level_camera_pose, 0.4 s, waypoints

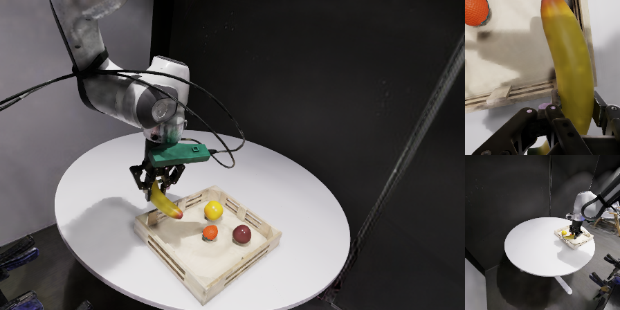R -113 459 621, -2 100 -2, -82 -2 -57, 32. Camera 578, 9 44 89, 98 -20 0
R472615405498600498418498443032

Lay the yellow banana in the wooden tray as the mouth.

R492617391500600500430500428000
